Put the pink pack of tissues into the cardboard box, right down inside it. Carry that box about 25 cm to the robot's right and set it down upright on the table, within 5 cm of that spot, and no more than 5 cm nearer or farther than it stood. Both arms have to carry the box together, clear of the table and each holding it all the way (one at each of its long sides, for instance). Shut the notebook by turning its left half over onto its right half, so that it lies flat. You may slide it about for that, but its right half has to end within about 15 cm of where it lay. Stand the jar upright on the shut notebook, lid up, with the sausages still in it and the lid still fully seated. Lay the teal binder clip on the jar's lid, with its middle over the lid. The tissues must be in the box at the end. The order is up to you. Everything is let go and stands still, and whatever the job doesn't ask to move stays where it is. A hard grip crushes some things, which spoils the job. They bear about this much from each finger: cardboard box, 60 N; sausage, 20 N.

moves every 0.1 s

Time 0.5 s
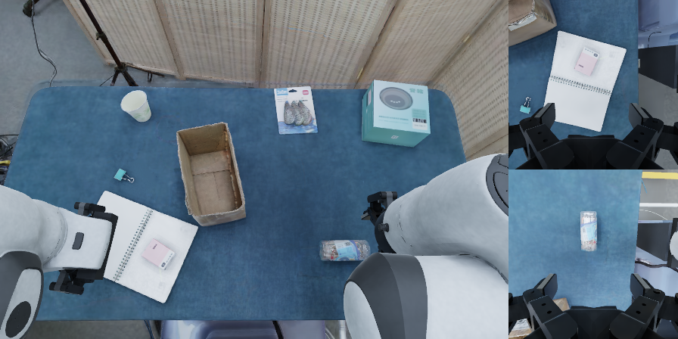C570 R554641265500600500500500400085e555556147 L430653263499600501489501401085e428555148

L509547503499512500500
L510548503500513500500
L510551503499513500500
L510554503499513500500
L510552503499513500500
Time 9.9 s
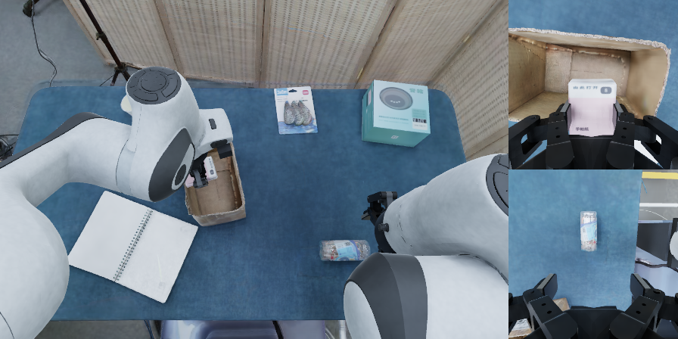C570 R554641265500600500500500400085e555556147 L472670311503600501531500405043e437553209

L509495514498494504490
L507495511498495504490
L506494508498495504490
L506494507499496504490
L505493507499496504490
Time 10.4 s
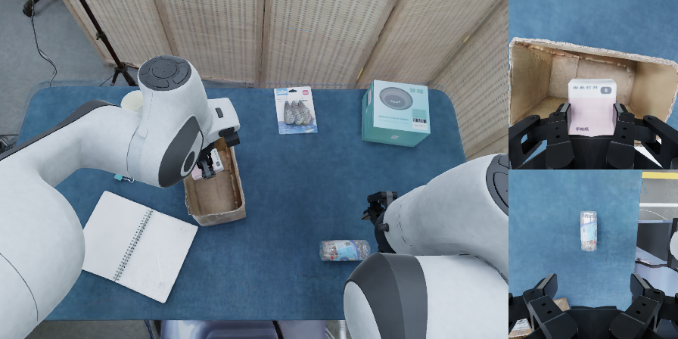C570 R554641265500600500500500400085e555556147 L475671315504600501536500407043e438555213

L505493506499496504490
L503493504499497504490
L502493502499498504490
L500493500499498504490
L499493498499498504490
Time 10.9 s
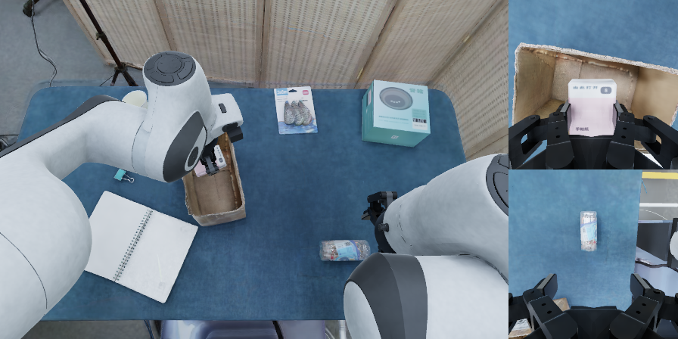C570 R554641265500600500500500400085e555556147 L476671317504600501538499407043e439556215

L499492498499499504490
L499492497499499504490
L499493498499499504490
L499494498
L498496499
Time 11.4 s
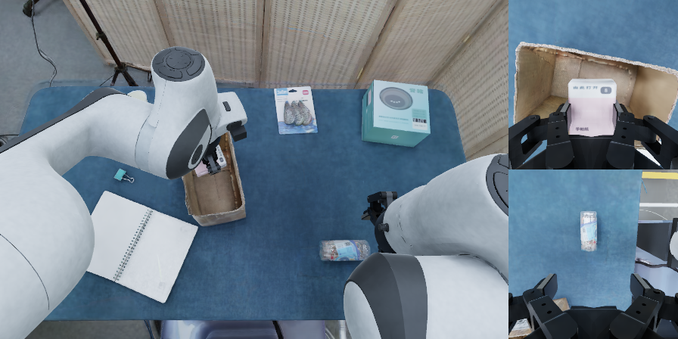C570 R554641265500600500500500400085e555556147 L477669317500600500539500408043e439556215

L498498499
L497499499
L498500499
hold
hold
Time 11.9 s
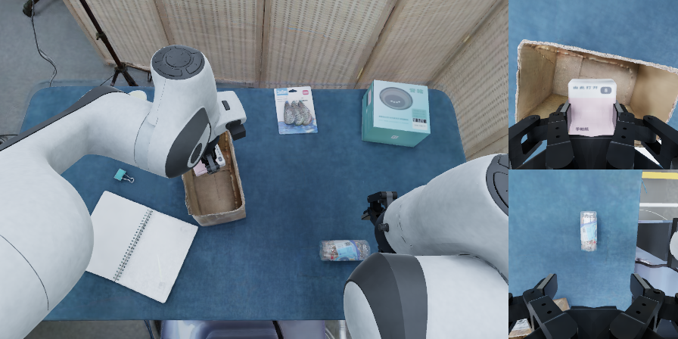C570 R554641265500600500500500400085e555556147 L476669317500600500539500408043e439556215

L501500498
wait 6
L499514499
L499527500
L499541501500501499490
L500552505
L501550508
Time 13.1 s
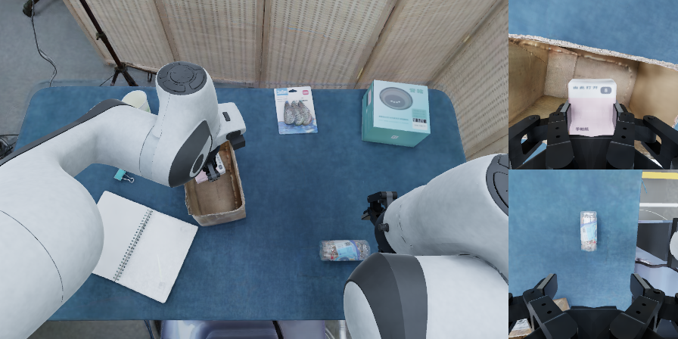C570 R554641265500600500500500400085e555556147 L475678315499600498539499408043e440557218

L501551509
L502551510
L502544510
L502544509
L502541509
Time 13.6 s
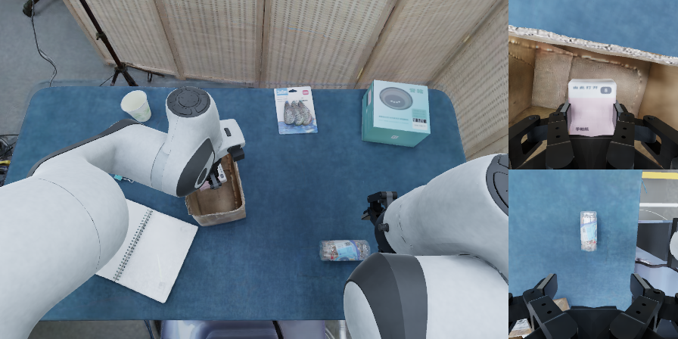C570 R554641265500600500500500400085e555556147 L475693315500600498538498408043e441562226

L502538509
L503534509
L503525509
L503521509
L503518510
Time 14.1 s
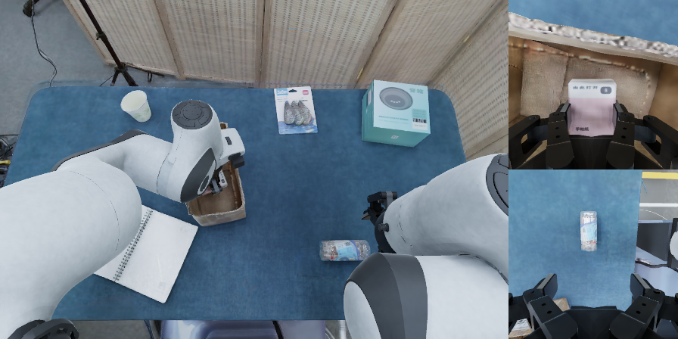C570 R554641265500600500500500400085e555556147 L475702314500600497538498407043e443566230

L503518510503500500490
L503518510
L503518510
L503518510
L503518510
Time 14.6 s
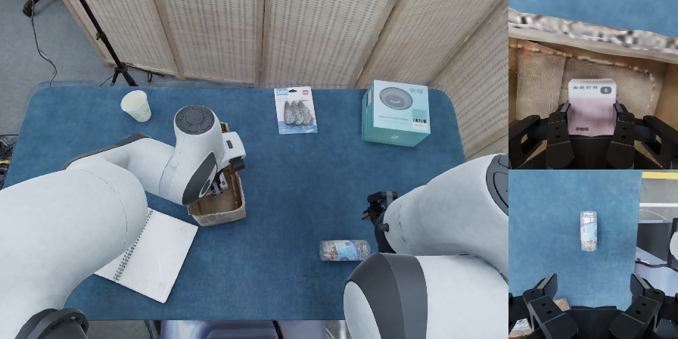C570 R554641265500600500500500400085e555556147 L475706314499600498537498407043e443567232

L502516510
L503513510
L503510511502498499490
L503508511502499499490
L503507511503499499490
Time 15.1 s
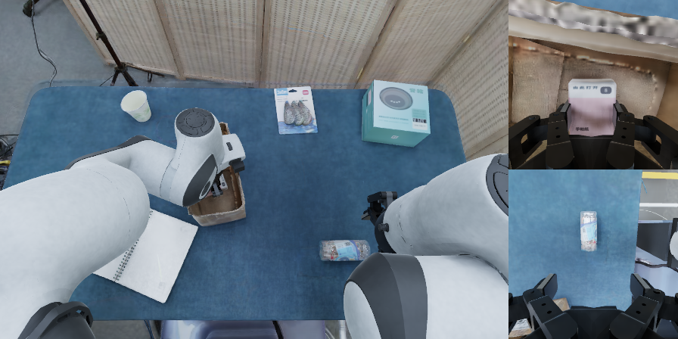C570 R554641265500600500500500400085e555556147 L475707314499600498537498407043e444569233

L503507511503499499490
L503507510
L502506507
L502503505
L501501502
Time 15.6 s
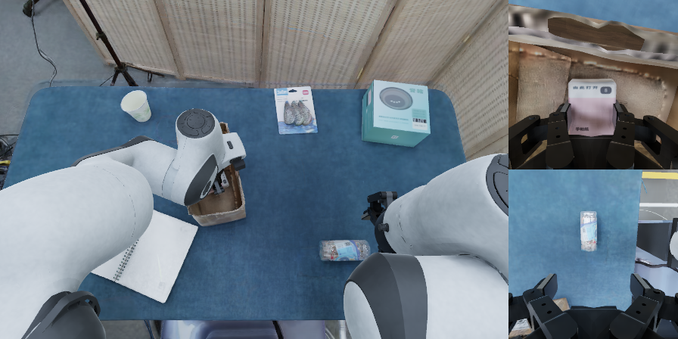C570 R554641265500600500500500400085e555556147 L476710317500600500538500407043e444570235

hold
L499498499
L499498499
L499498499
L499498499
L499498498
L499498498
L499498498
L499498498
L499498498500500500521
L499498498500500500521
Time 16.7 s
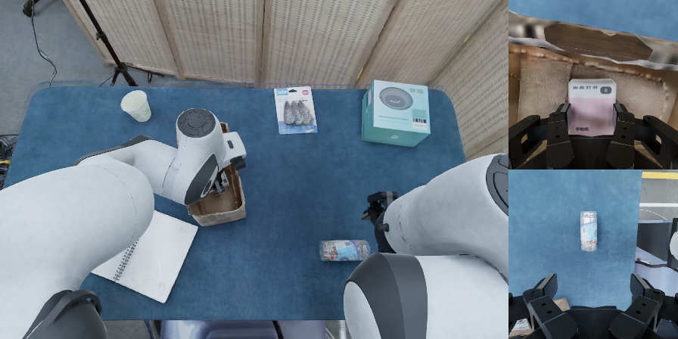C570 R554641265500600500500500400085e555556147 L476709317500600500538500407047e444570235

L499499498499500500521
L499499498499500500514
L499500498499500500505
L499500497
L499500497
L499500498
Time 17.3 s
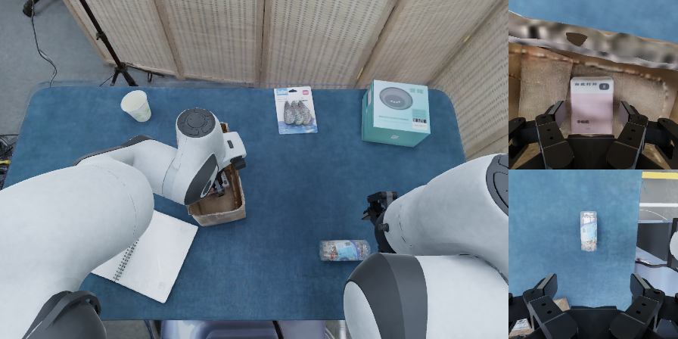C570 R554641265500600500500500400085e555556147 L476709317500600500538500407064e444570235

hold
hold
hold
hold
L500485499
L500471500
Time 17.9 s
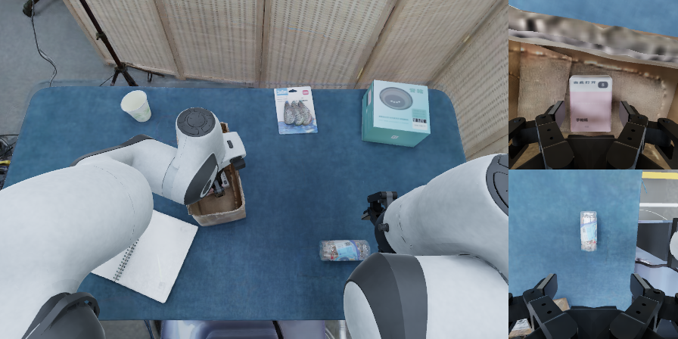C570 R554641265500600500500500400085e555556147 L475708317500600500538500408064e444569234

L499453499500499499500
L499440498499498498500
L496431495497496496500
L494426492496494494500
L489428489494492492500
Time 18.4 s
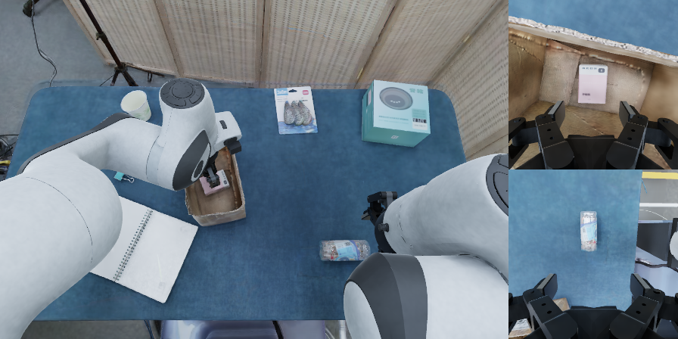C570 R554641265500600500500500400085e555556147 L473686317501600497543497410064e440561223

L485432487493491491500
L478447484492489490500
L474461482491489489500
L469483480491489489500
L466500479492489489500
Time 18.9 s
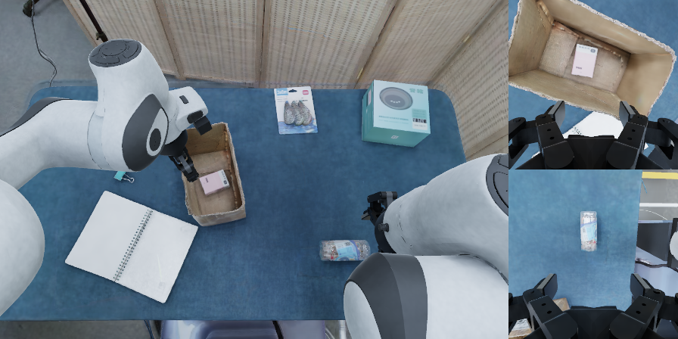C570 R554641265500600500500500400085e555556147 L462668311512599488556484419064e434554212

L472509481494492491500
L473516481494493491500
L474520481495493492500
L471522481495493491500
L479517486497495493500
